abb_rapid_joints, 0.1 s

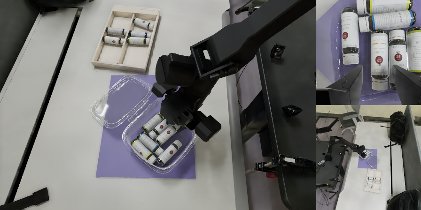R joints 13 119 67 -14 -15 -29, 419 144 56, 32 33 -89, 72 -70 0, 32. Camera 437 349 577, 5 -45 -89, -100 -7 -2
MoveAbsJ [13.4,119.2,67.2,-14.2,-14.5,-29.2], vmax, fine, tool0;
g_MoveTo 31.7;

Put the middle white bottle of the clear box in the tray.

MoveAbsJ [13.5,121.2,66.5,-11.6,-14.4,-29.0], vmax, fine, tool0;
g_MoveTo 32.6;
